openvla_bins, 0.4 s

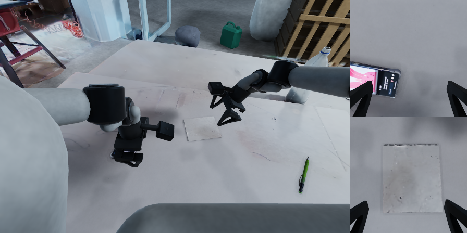R 154 -8 642, -54 63 55, -14 -72 68, 89. L -110 99 504, 2 70 72, -2 72 -70, 89. Base. Camera 542, 0 -69 -72

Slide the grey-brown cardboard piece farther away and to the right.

128 128 128 128 128 128 254 128 128 128 128 128 128 252 142 128 129
